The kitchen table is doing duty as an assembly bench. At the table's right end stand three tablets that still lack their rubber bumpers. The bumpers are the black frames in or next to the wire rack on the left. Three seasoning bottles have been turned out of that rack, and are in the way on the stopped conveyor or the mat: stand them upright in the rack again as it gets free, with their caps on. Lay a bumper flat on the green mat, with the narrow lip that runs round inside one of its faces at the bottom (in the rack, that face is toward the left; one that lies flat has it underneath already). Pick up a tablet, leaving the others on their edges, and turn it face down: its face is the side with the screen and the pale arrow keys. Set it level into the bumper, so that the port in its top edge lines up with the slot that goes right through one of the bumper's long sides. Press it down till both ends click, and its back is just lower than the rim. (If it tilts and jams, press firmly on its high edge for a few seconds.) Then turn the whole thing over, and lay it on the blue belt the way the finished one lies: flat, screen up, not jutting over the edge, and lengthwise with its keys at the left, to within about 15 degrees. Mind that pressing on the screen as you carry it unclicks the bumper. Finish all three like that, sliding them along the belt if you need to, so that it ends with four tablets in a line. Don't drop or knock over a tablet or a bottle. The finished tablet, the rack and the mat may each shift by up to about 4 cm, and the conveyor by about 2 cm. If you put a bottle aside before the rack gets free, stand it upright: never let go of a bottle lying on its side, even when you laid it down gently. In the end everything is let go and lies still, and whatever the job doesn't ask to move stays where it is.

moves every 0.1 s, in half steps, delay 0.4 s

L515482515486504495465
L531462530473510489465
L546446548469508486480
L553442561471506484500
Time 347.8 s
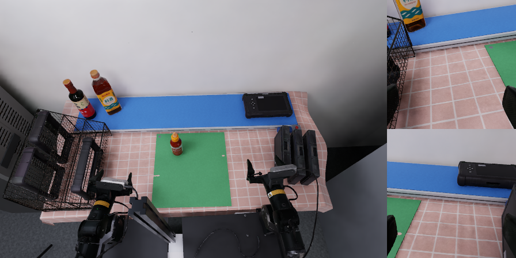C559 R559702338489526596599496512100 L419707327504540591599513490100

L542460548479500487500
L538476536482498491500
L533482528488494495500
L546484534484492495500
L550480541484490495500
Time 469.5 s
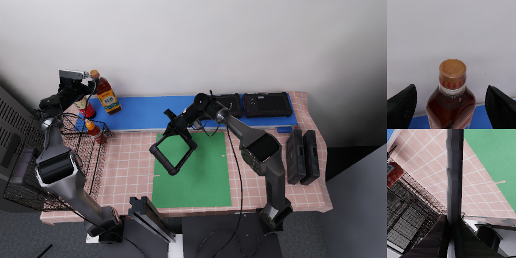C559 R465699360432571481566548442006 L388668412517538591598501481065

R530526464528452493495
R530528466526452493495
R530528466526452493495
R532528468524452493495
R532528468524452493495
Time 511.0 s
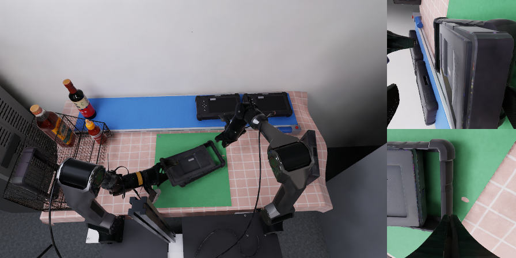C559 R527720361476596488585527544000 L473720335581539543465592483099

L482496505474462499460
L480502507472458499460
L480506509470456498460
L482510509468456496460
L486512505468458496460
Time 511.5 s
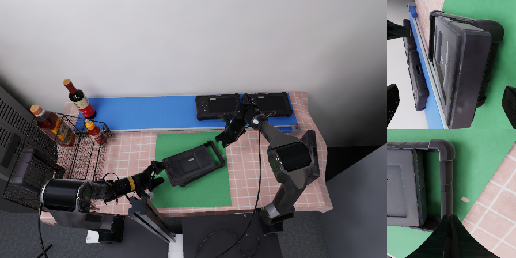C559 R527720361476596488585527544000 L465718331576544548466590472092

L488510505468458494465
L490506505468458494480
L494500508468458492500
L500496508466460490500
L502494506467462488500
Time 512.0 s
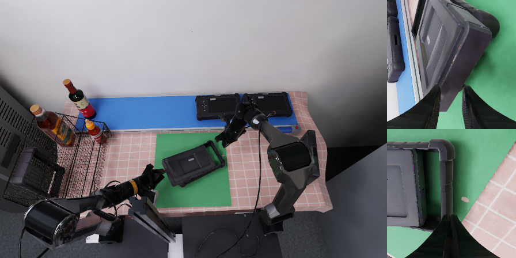C559 R527720361476596488585527544000 L462721331560557556475580446011

L506490506467464488500
L506488504465464488500
R488508497 L508486502465466488500
R476516495 L508486502463466488500
R468524492 L508486502463468486500
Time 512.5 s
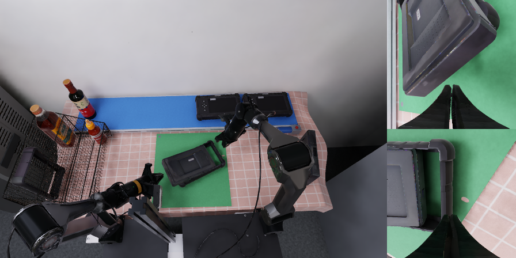C559 R527720361476596488585527544000 L460724331546569555493565424000

R466530492498502498500 L508486502461470484500
R468534490 L508488502461476482500
R470536490 L510490503461478482500
R480526493 L512492503475484485500
R484524495 L510494505477486487500
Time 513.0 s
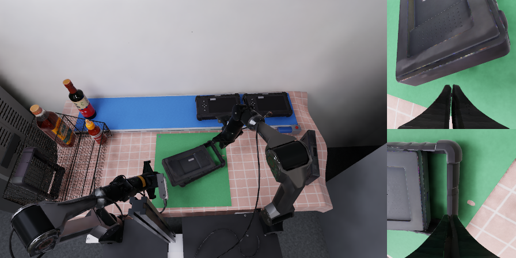C559 R523723360477596487585527545000 L460723331537580547516544412000

R486524495 L506496506479486489500
R486526493 L506496506479486489500
R488520493 L508494506486492491500
R490516495 L506494506488492491500
R490516495 L506492508488492491500
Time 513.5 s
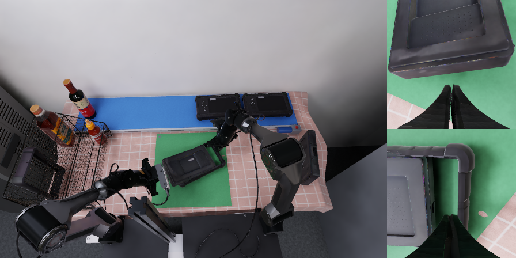C559 R519728359478597487586526544000 L460723330538586533532521408000

R490518495 L508492508487492489500
R490520493 L508494508485492489500
R490520493 L508494508485492489500
R492514494 L508492508490494491500
R494508496 L510490507496498494500
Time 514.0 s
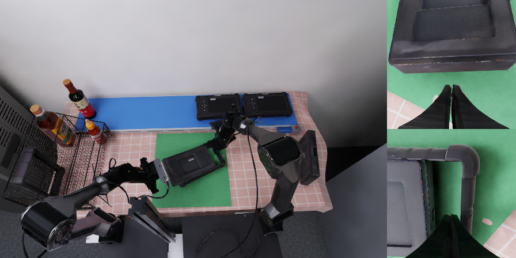C559 R518732358478597487586526544000 L459724331540588527540509409000

R496504496 L510490507
R496504498 L508490508
R496504496 L508490508
R496502496 L508490508
R496502498 L508492506
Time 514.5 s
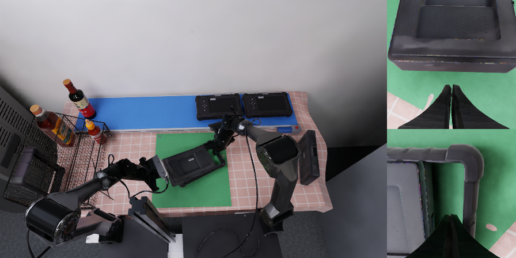C559 R517734358478597487586526544000 L459725331542588521545501410000

L504496502
hold
hold
hold
hold
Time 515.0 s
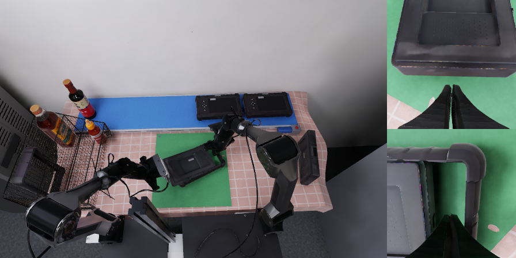C559 R517735357477596486586526543000 L460723332543588522545500410000

R494502498 L508500502
R488504495 L514500505
R482506495 L518500509
R482506497 L520500509
R480500495500502502500 L515496513502496496500
R480494493500504504500 L511492515504496496500
R478490493498504506500 L507490516506496496500
R475486489498504508500 L509486520506494496500
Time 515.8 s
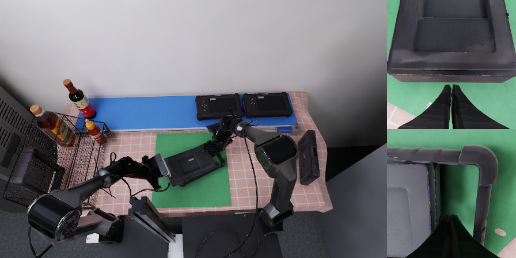C559 R515735356478596486585526545000 L462724332544588520543499410000

R467484486495502510500 L511482523508494494500
R461480482495502512500 L513480527508494494500
R463470482495502510500 L513478527510494495500
R463458484497502510500 L513476527510494493500
R463448482497502512500 L513476527510494493500
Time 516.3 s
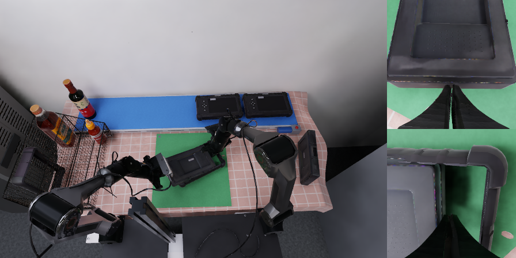C559 R513736356477596486586527544000 L463723332544587520544498410000

R463438482497500512500 L511474527510494493500
R463432480495500512500 L513472527510494493500
R463430478495498512500 L513472525512494493500
R475444485495498510500 L526470531512494493500
R487456489495498510500 L540468540512494493500
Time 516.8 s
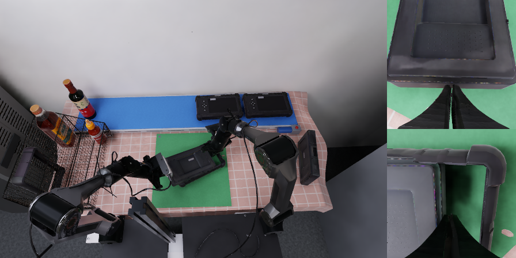C559 R513735356476596486586527543000 L463724333545587520544498410000

R496464496495498510500 L552466547514494493500
R500468498495498510500 L557464553514494491500
R498468498495496510500 L553464551514494491500
R494468496495496510500 L549464551514494493500
R486470491495496510500 L544464546514494491500
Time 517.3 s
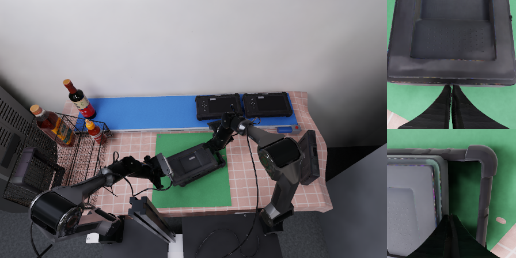C559 R515730357476596486586528542000 L465724333544587520544498410000

R481472487495496510500 L538462544516494491500
R473472483493496510500 L530472538514494493500
R471472482493496510500 L526480535514494493500
R469474480493496510500 L524484533512496493500
R467474478494496508500 L522486531514496493500
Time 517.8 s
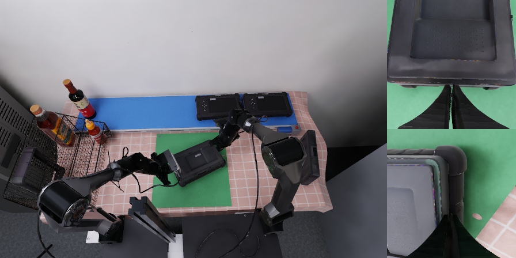C559 R521729360475596487586528542000 L471724336544587520544498410000

R465482476494496508500 L521488529514496493500
R465488476494496508500 L521488527512496493500
R465494476494496508500 L523488527512498493500
R465500476492496508500 L523488525513498491500
R473500479494496506500 L519486523510500493500
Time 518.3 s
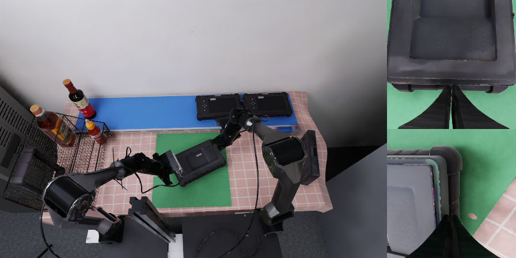C559 R522729361475596487586528542000 L472727336544588519545497411000

R479498483496496504500 L515482519510500495500
R483494485 L511482515508500496500
R489494489498498502500 L505486512508498498500
R494496494 L504490508506500500500
R498498496500498500500 L500494506
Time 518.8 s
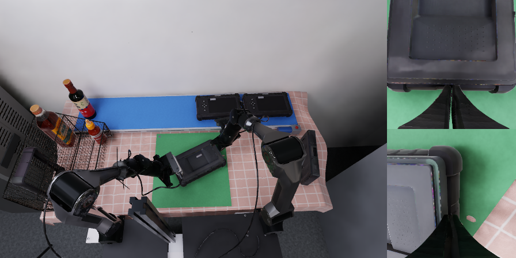C559 R522730361475596487586528543000 L472731336545587520545497411000

R504498500500498498500 L496498502504500500500
R512500505502498496500 L492502498502500502500
R512478505 L492482498
R510458505 L492462500
R500460500502516494540 L498464500500500506540
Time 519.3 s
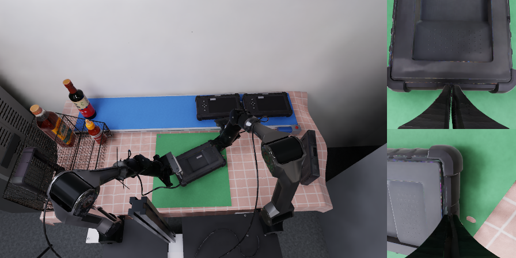C559 R522731361475596487586528543000 L472731337545587520544498410000

R494470500503534490540 L504476502500500508540
R488482495503546488540 L506488504497500510540
R488490493503550486540 L510492505497500510540
R488492495505552486539 L512496505495500510539
R488494497507552486523 L512500503495500512523
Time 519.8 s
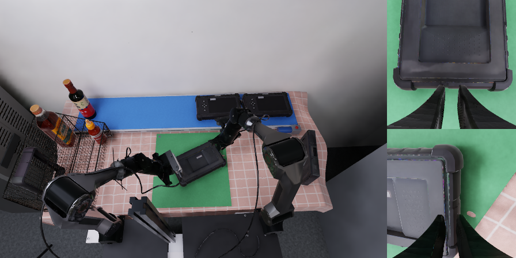C559 R522727361477597488588526540021 L471727337543588520544499410021

R488492497507552486507 L514500503493500514507
R488492497507552486500 L514498505493500516500
R488492497507552486500 L514498507493498516500
R488492497507552486500 L514498507493498518500
R488492499507552486500 L516500507491500518500
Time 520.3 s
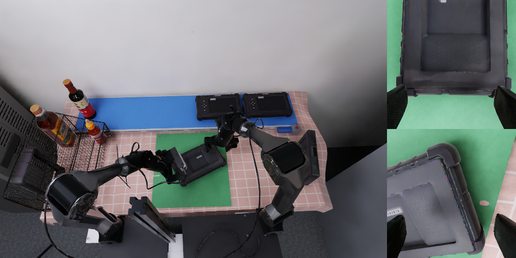C559 R518727358484599495598517509083 L474725338537591518544500410083

R488490499507552488500 L516498507493500518500
R494490504504536492500 L510500505495500512500
R494492504505534490500 L508500504495500512500
R494494502503534488500 L510500505495500512500
R496494500503532488500 L510498505497500512500
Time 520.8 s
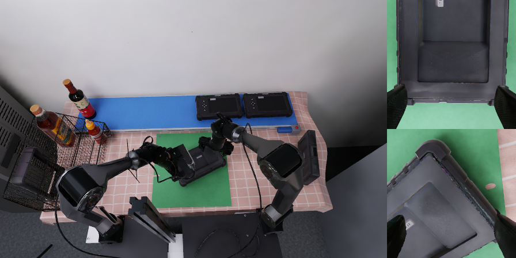C559 R515727356493600502596507475083 L477725340527596512544499410083

R496494500503536488500 L504498502500500508500
R496494500503538488500
R496492500503534490500
R502492502502522492500
R506492504502510494500
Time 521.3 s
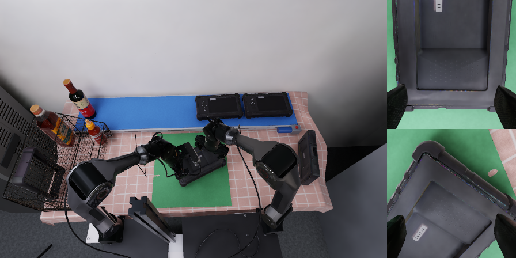C559 R511727355499600505588503453083 L480725341519598508544498410083

R506494506502504496500
R506494506
R506494506
R504494504
R504496502
